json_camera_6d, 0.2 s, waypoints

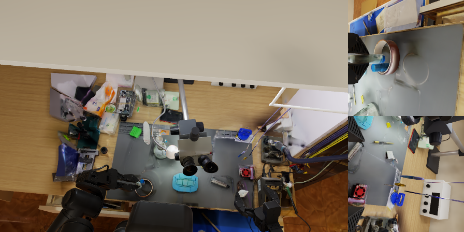R 302 289 1074, -18 -49 85, 98 -19 10, 108. L -167 300 1173, 69 30 66, -2 -90 43, 14. Camera 1275, 2 -43 -90
{"right": {"position": [0.302, 0.289, 1.074], "rotation": [-0.111, -0.851, -0.513, 0.977, -0.188, 0.100], "gripper": 0.108}, "left": {"position": [-0.167, 0.300, 1.173], "rotation": [-0.726, 0.304, 0.617, -0.016, -0.904, 0.426], "gripper": 0.014}}

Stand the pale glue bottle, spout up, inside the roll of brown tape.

{"right": {"position": [0.302, 0.289, 1.074], "rotation": [-0.111, -0.851, -0.513, 0.977, -0.188, 0.100], "gripper": 0.108}, "left": {"position": [-0.169, 0.308, 1.187], "rotation": [-0.730, 0.313, 0.608, -0.022, -0.899, 0.436], "gripper": 0.000}}
